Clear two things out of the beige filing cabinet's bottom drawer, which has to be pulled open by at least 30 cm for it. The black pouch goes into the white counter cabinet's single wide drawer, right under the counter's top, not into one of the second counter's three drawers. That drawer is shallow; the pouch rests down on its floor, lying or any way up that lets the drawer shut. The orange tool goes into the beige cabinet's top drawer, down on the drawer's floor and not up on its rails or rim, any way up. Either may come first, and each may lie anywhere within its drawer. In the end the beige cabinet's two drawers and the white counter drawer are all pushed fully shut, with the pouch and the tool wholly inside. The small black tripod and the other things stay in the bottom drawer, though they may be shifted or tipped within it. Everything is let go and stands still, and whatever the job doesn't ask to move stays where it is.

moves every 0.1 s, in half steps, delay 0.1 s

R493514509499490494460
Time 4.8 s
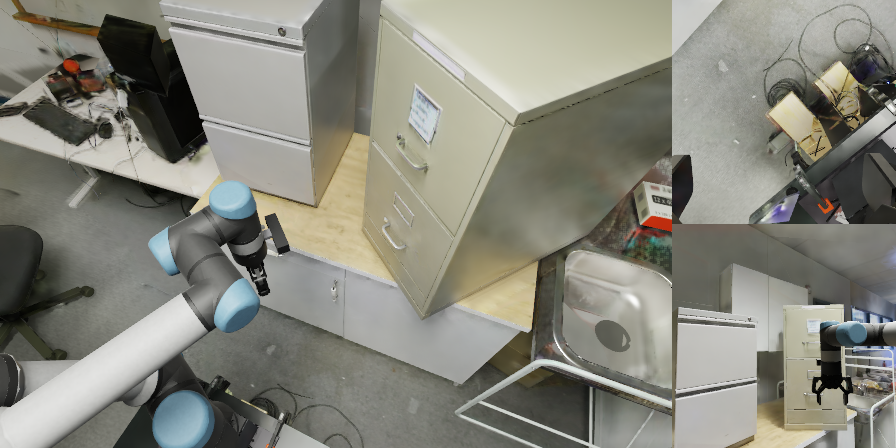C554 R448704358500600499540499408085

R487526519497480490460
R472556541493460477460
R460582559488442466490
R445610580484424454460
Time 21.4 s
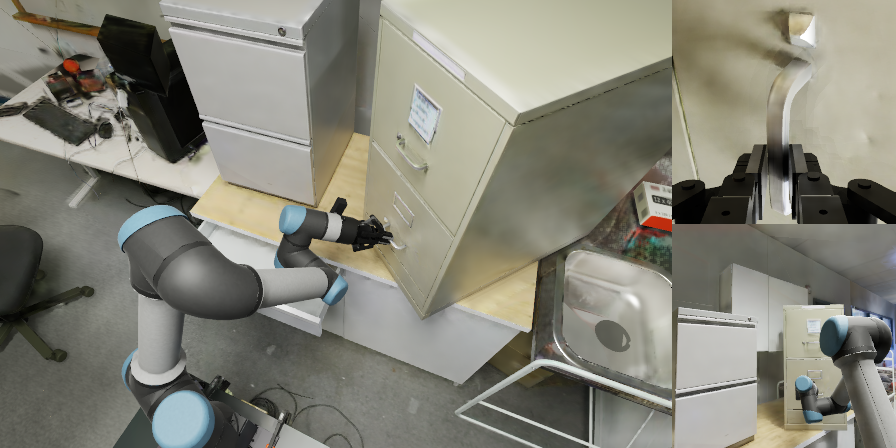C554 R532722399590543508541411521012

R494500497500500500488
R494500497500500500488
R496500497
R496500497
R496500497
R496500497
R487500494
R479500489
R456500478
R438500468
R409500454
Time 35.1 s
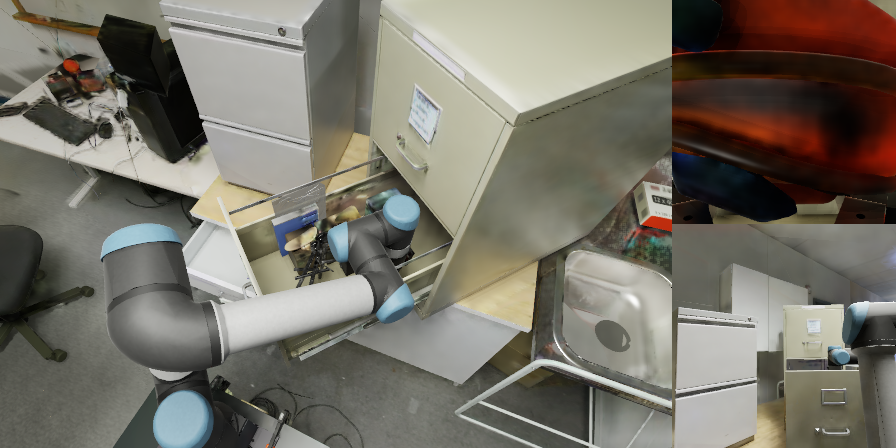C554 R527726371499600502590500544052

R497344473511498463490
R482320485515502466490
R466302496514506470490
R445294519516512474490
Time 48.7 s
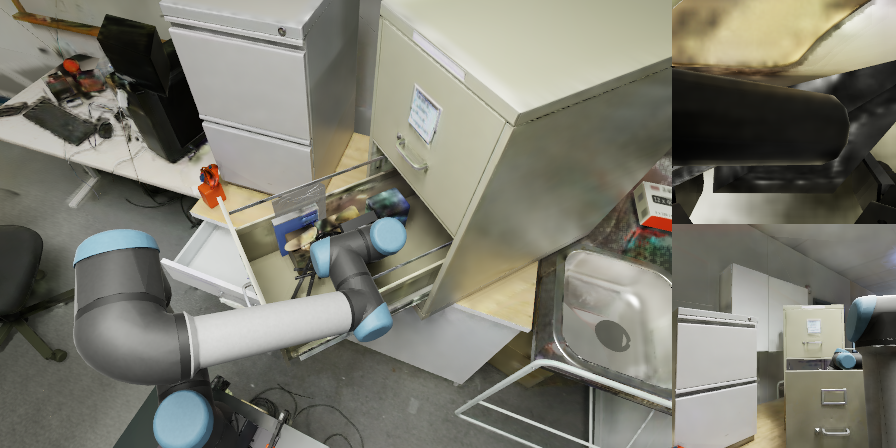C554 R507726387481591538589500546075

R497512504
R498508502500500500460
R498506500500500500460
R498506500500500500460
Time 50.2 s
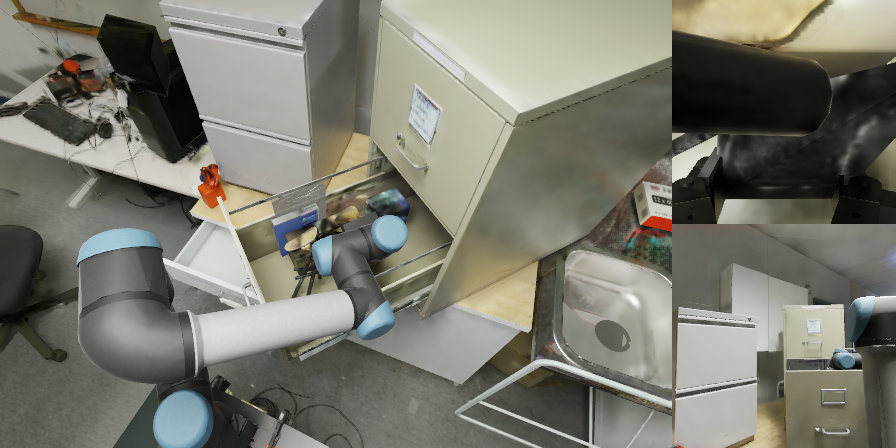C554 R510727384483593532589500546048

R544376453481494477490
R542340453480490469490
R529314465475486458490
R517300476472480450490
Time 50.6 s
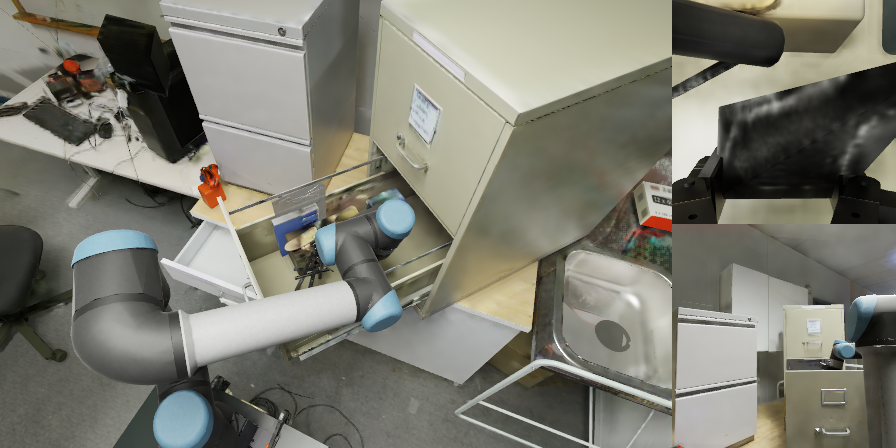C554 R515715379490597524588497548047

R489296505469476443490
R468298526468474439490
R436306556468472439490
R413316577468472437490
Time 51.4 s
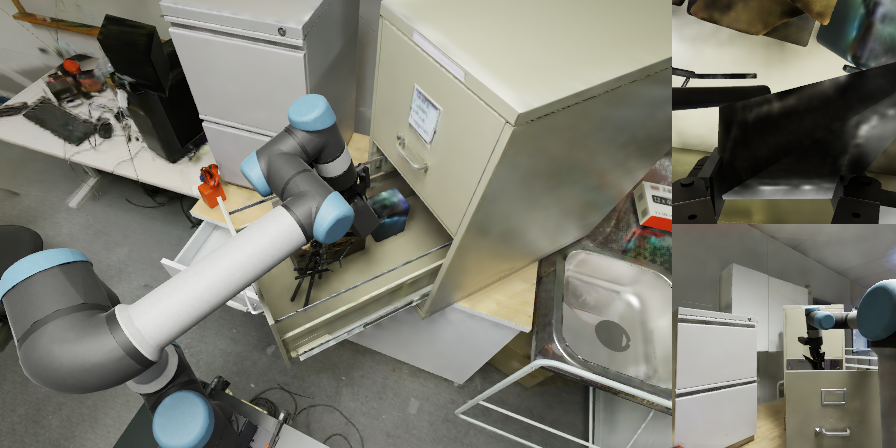C554 R503674390533594500568476569048

R333410621475470446490
R327430622475470446490
R321460622477470448490
R317482619476470450490
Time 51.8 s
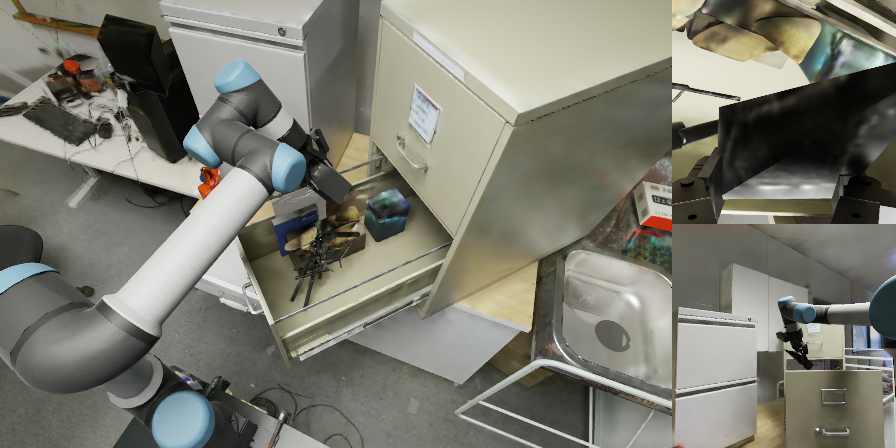C554 R484663405553584496552471580048

R318518611476472454490
R319548601475474456490
R329584586475476460490
R337614573474478464490
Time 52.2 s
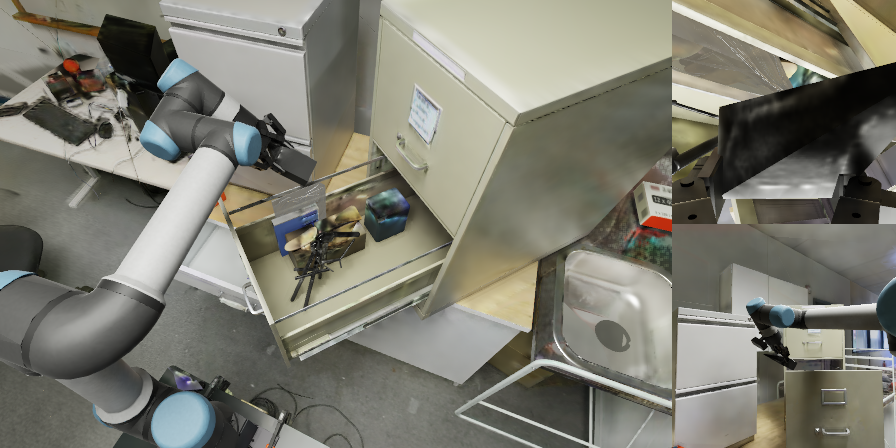C554 R462665419569572495537471589048

R354642555474480468490
R368662541473482472490
R384680525475484475490
R397692515477486479490
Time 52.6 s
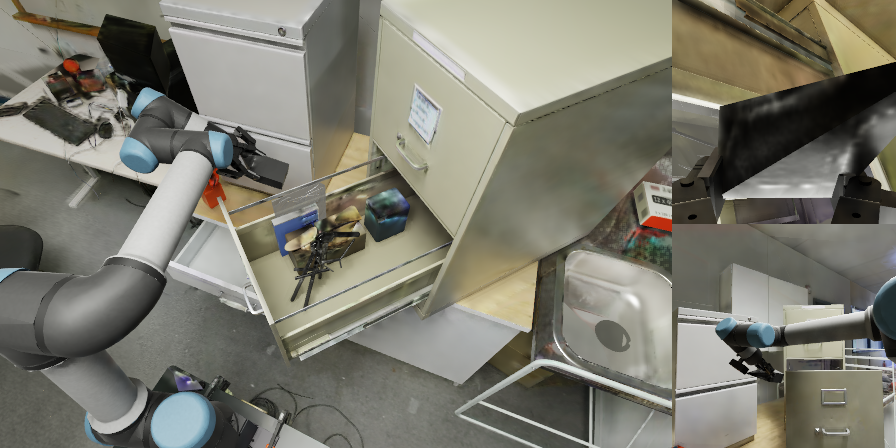C554 R444681426579561494525477594048

R413700503478488481490
R426706496480488483490
R441712488482490485490
R452716484483490488490
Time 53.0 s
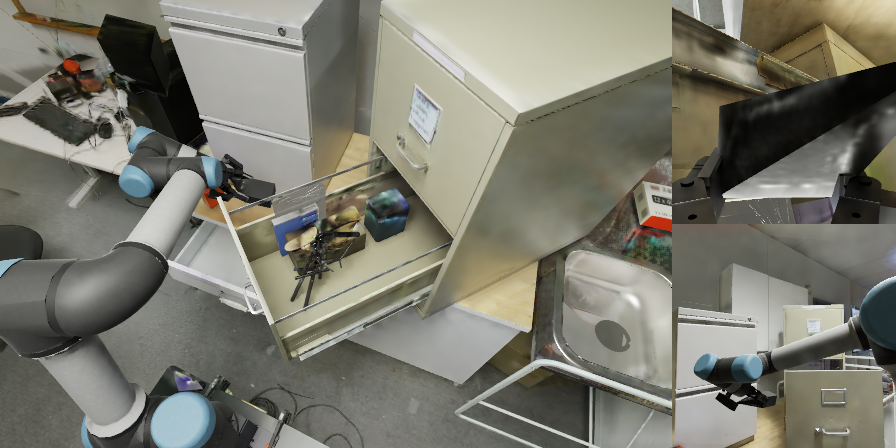C554 R432705428584554493519485597048

R464718479483492492490
R473720476485492494490
R483720474486494496490
R490720472486494498490
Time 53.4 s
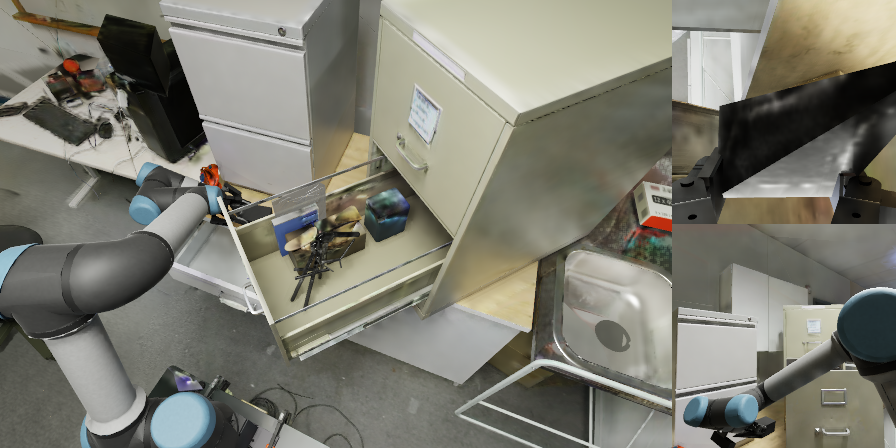C554 R427732426586550492514491599048

R497722473488496498490
R503722474488496500490
R507722477490498501490
R509722477492498501490
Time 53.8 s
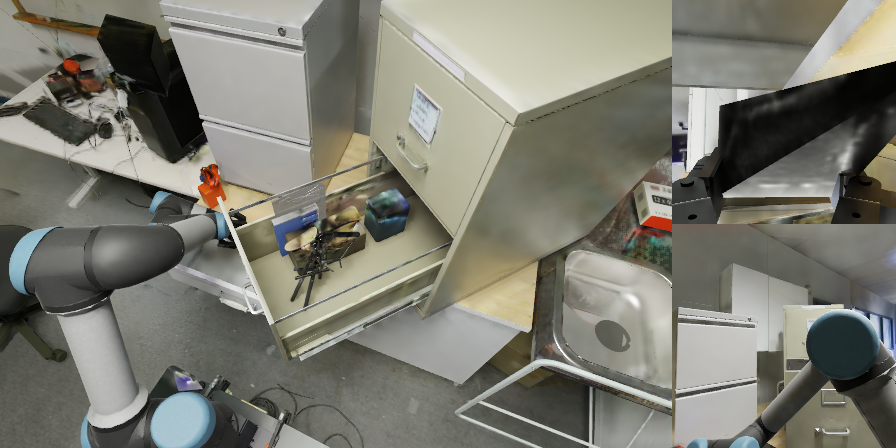C554 R426759423586550491512496599048

R511714481494500501490
R511704481494500501490
R510670485
R509636489
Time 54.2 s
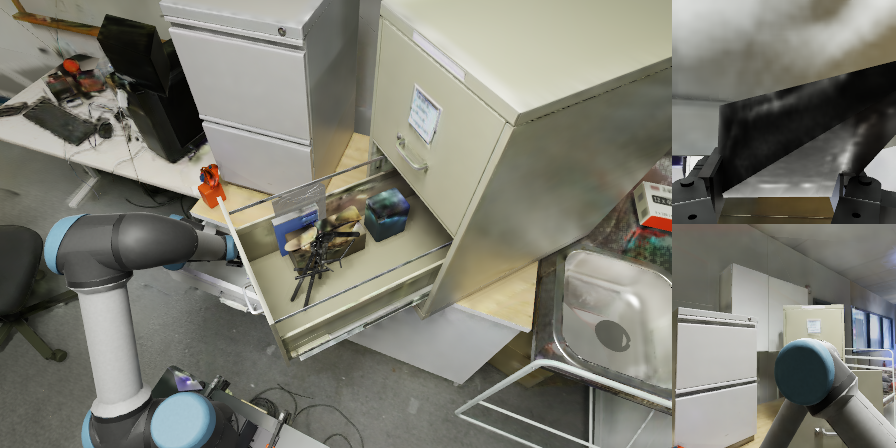C554 R427785421586550490512499599048

R507590493
R506554497
R506528501
R506512501
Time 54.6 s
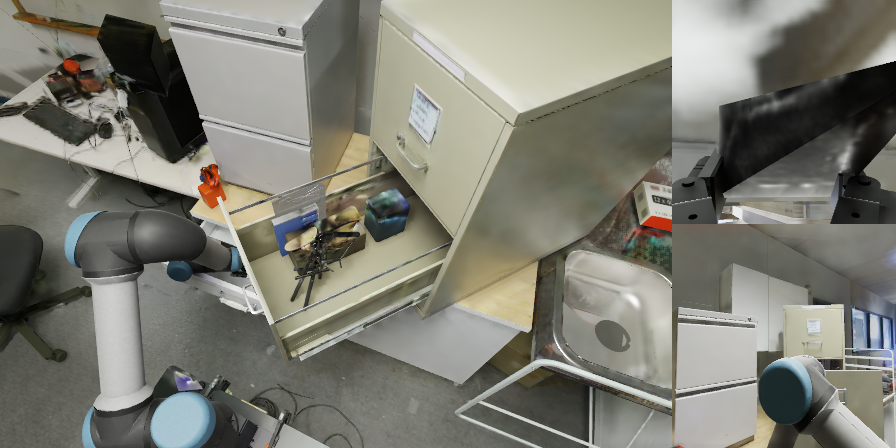C554 R427798419586550490512500599047

R506504503
R506500503
R506498503
R504498503
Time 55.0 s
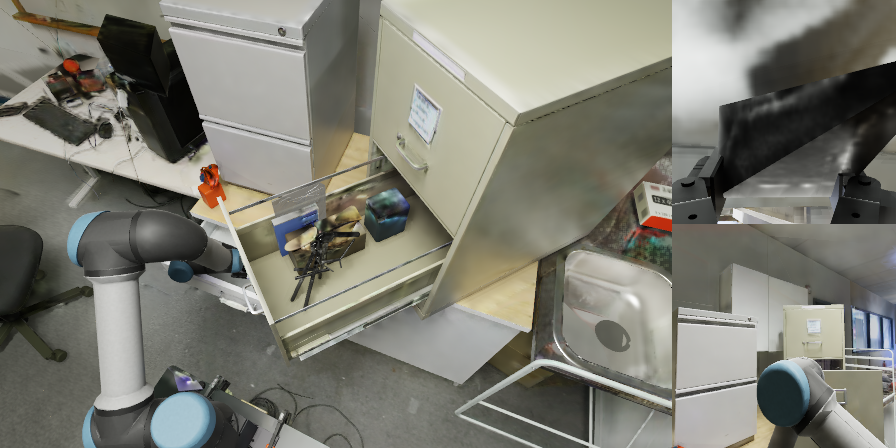C554 R427799419586550490512500599047

hold
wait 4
R500508500
R500516500
R498522500
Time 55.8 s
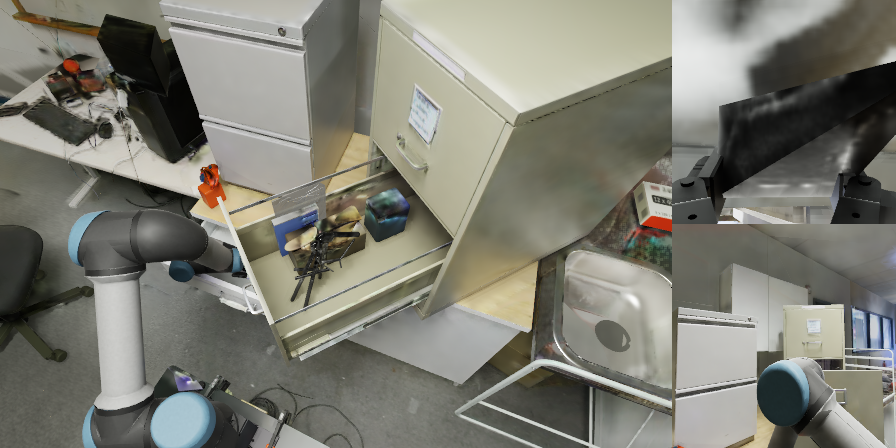C554 R428799419586550490512500599048

R498526500
R498522500500500500524
R498518500500500500524
R500512500500500500524
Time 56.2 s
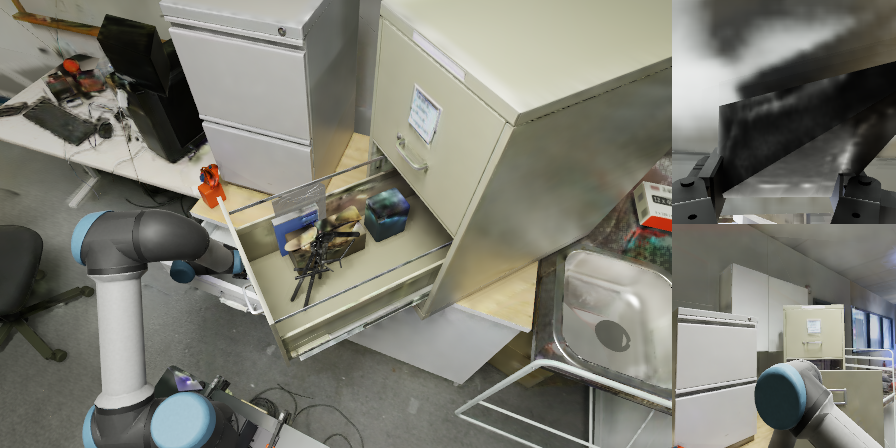C554 R428802419586550489512500599048

R500508500500500500524
R498504500500500500521
R498504500500500502506
hold
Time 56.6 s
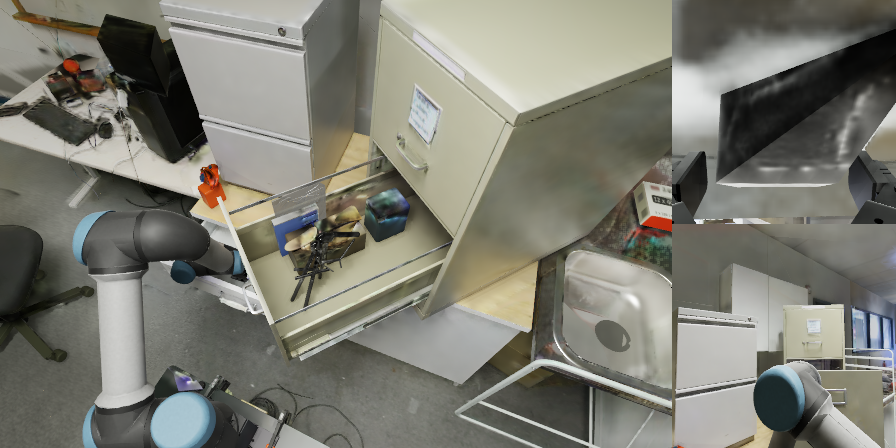C554 R428803419586550489512500599071

hold
hold
hold
hold
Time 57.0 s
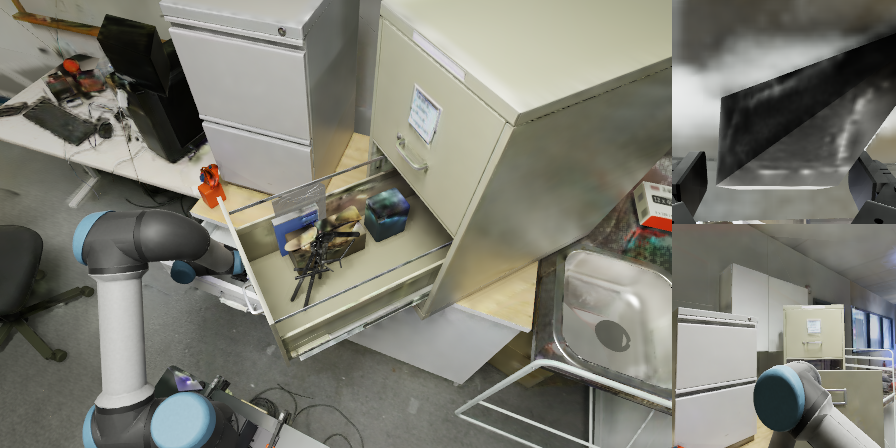C554 R428803419586550489512500599071

R490484501
R480468501
R467440504
R455414506
R447382501506498501500
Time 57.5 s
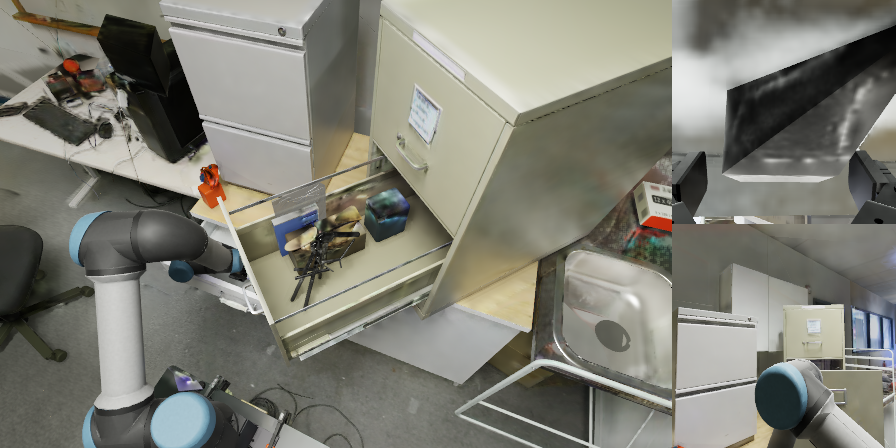C554 R426801419586550489512501599071

R442358494510498501500
R433354475520496505460
R423356458527492506460
R406380429539488507460
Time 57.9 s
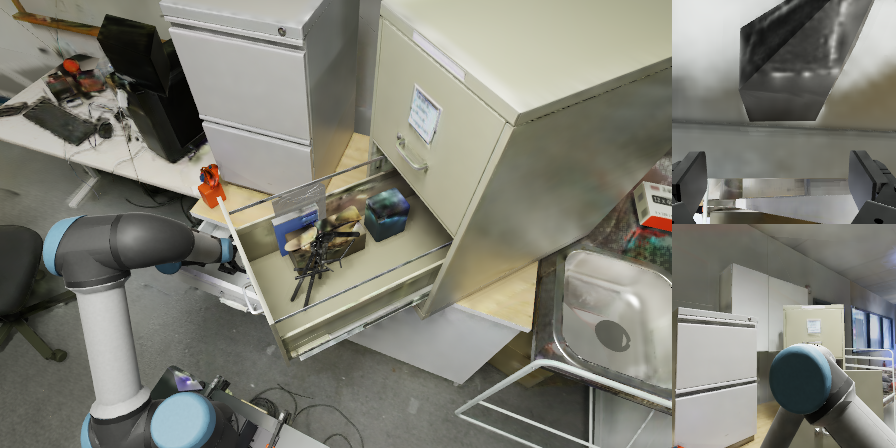C554 R419786419585551491512498599071

R393402409548486506490
R378440385560482506460
R368470370568478507460
R363510361576476508469
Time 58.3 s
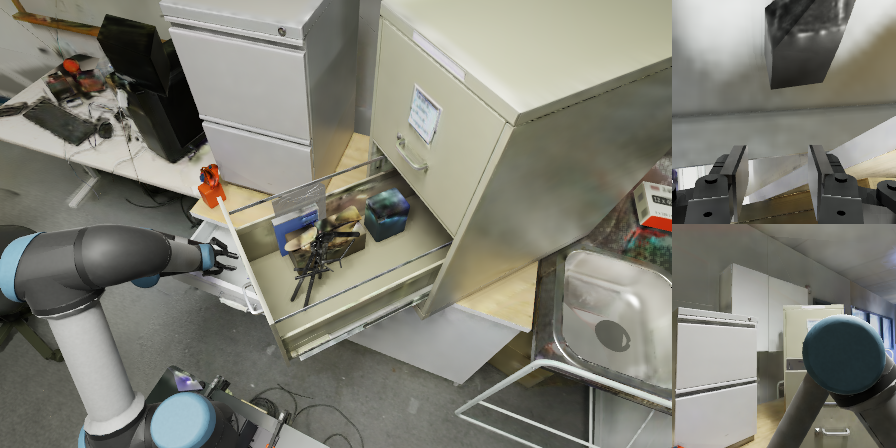C554 R407775409584554506506480598032

R361542359581474511469
R371574374581474513480
R381598390577476514494
R402618420569480515500
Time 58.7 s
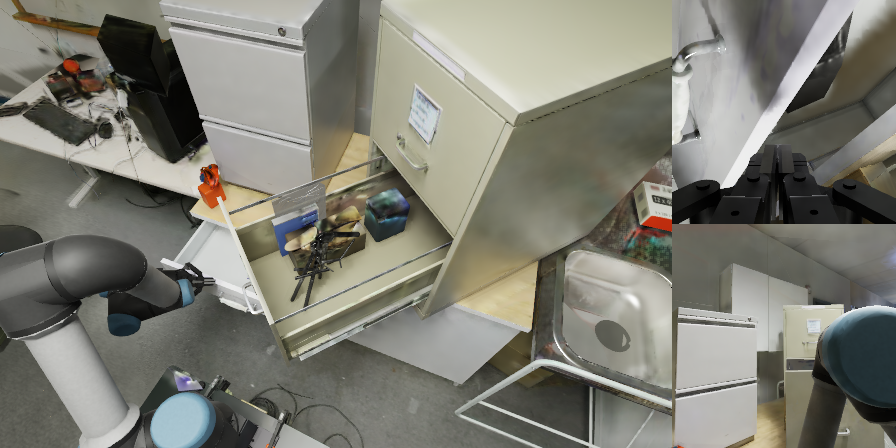C554 R390779393580551531498450586001

R418630447563484514500
R444630483551488513500
R462626509543490512499
R487606537529494508499
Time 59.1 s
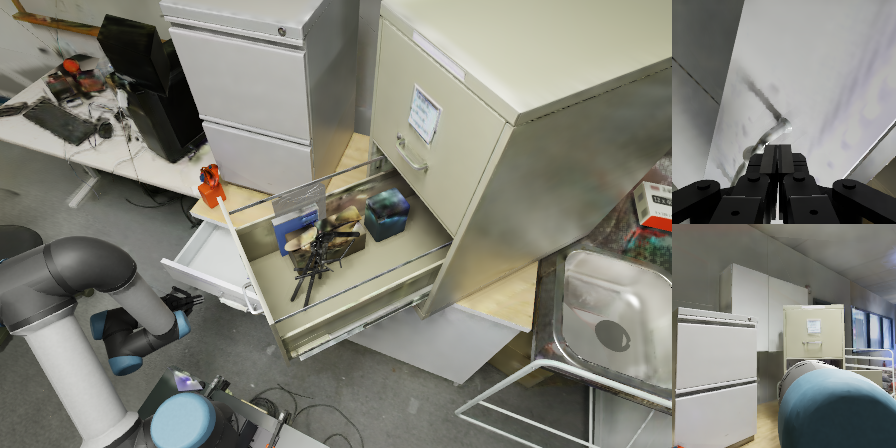C554 R380794386574545550496428570001

R507586557520496505499
R516558559512498504499
R521534557508498501499
R520518549
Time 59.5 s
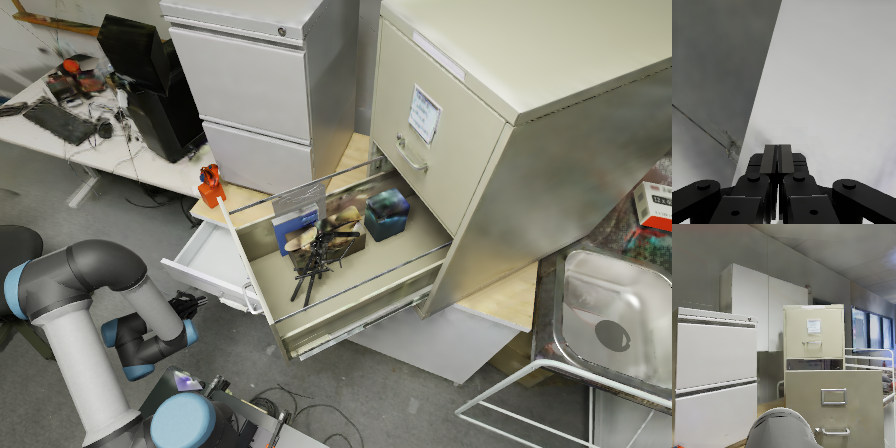C554 R379806392572541556497422562001

R517508541
R515504536
R514502532
R515500536
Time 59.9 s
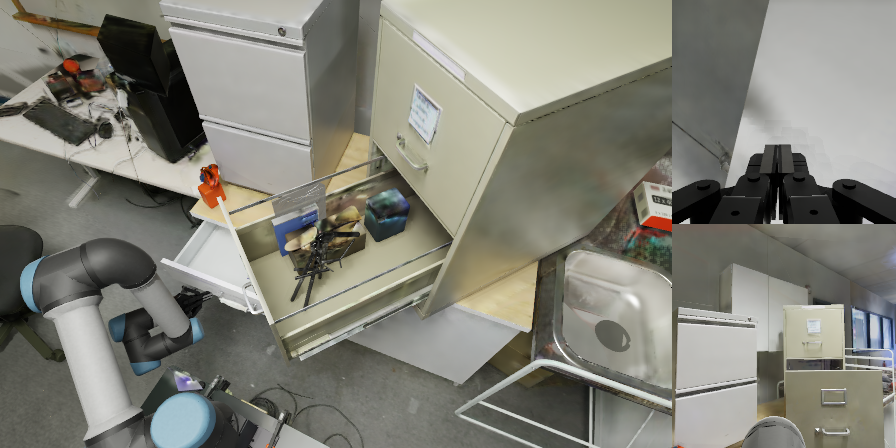C554 R382807397572541557497421561001

R519500543
R526500564
R533500583
R546500611
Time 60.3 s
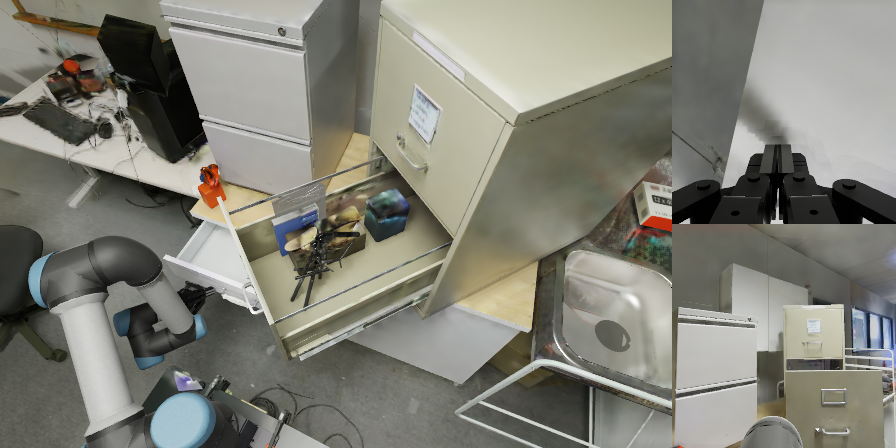C554 R384807402572541557496421561001

R555500634
R562498655
R568498670
R570498673
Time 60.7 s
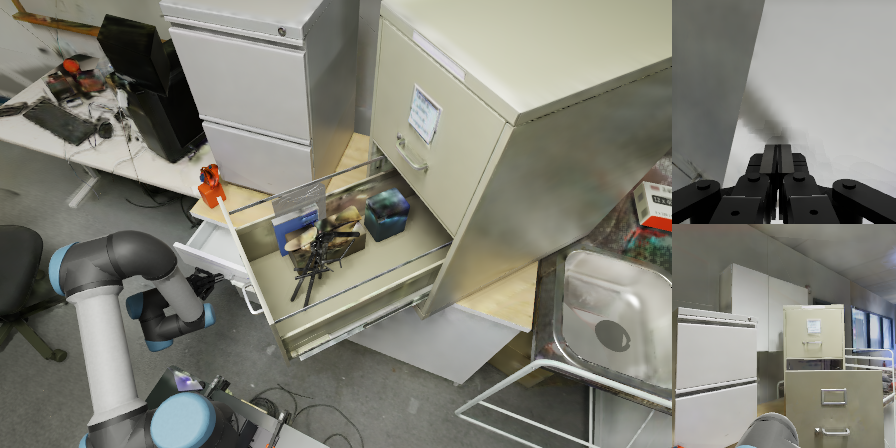C554 R389807417572541557496421561001

R570498671
R563498651
R555498634
R543498604
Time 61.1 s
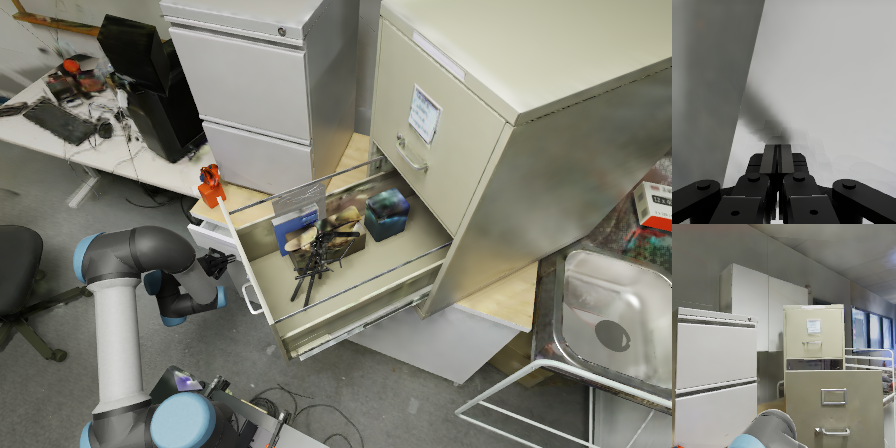C554 R397807437572541557496421561001

R534498581
R523498553
R514498534
R508498519
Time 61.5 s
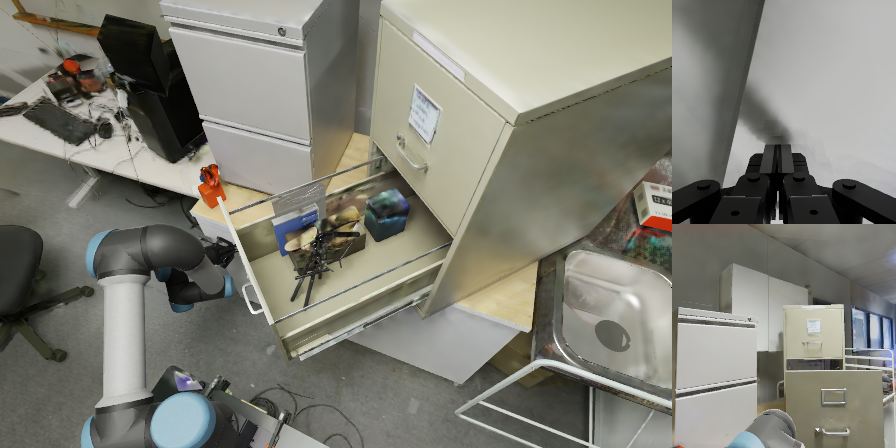C554 R402807448571541557496421561001

R505498511
R503498506
R501498504
hold
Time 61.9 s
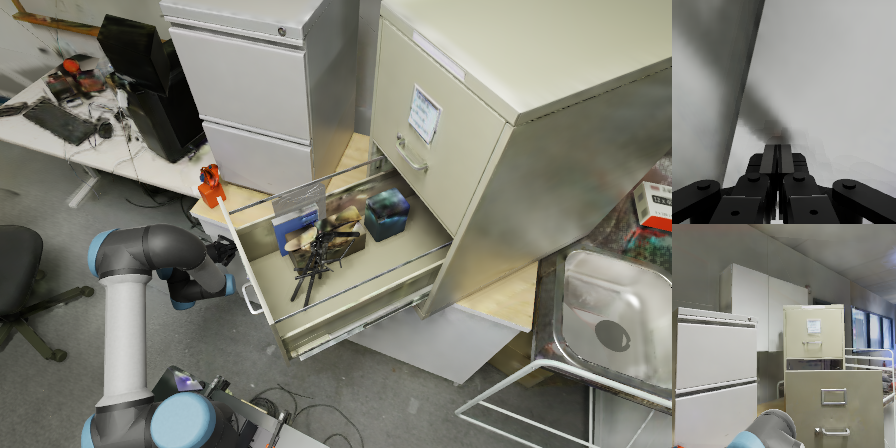C554 R402807449571541557496421561001

hold
R501498504
R503498506
R503498506
R503498506
R503498506
R503498508
R505498509
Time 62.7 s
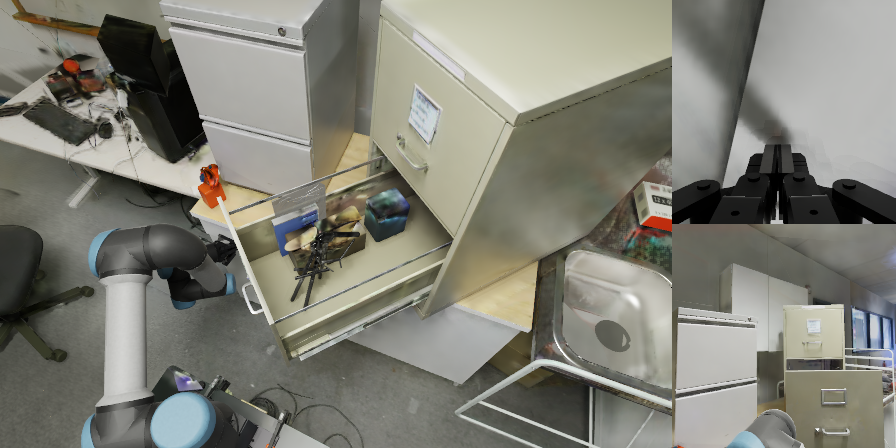C554 R403807450571541557496421561001

R503498508
R503498508
R503498508
R505498509
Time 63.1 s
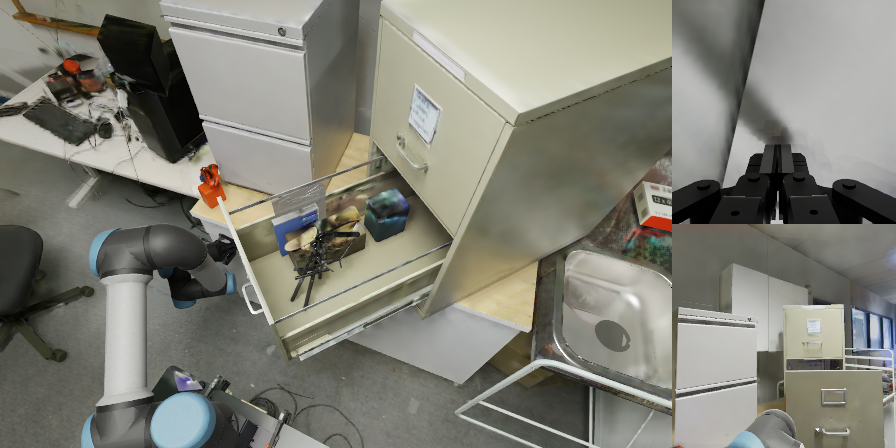C554 R403807451572541557496421561001

R503498508
R503498508
R503498508
R505498509
